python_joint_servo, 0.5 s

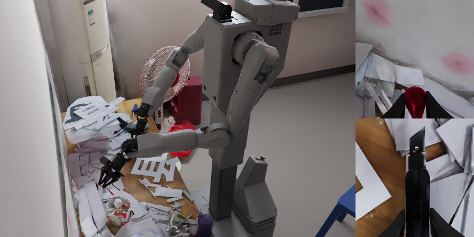R joints -13 -50 54 87 -57 -31 -10, 489 -278 66, 42 19 -89, 39 -92 -1, 28. L joints 22 2 -17 -66 29 18 -44, 776 187 249, 78 39 -49, 45 -89 1, 23. Torso joints -94. Base. Head 0 60. Camera 899 1389 1411, -32 -76 -56, -92 39 0
right.servo_j([-0.226, -0.880, 0.942, 1.513, -0.993, -0.542, -0.173])
right.gripper.move(0.028)
left.servo_j([0.383, 0.034, -0.304, -1.150, 0.498, 0.309, -0.775])
left.gripper.move(0.023)
torso.move(-0.094)
base.move(0.000, 0.000, 0.000)
head.move(0.000, 1.050)

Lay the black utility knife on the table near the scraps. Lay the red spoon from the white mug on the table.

right.servo_j([-0.225, -0.882, 0.938, 1.516, -0.995, -0.543, -0.175])
right.gripper.move(0.023)
left.servo_j([0.379, 0.026, -0.289, -1.150, 0.485, 0.312, -0.771])
left.gripper.move(0.017)
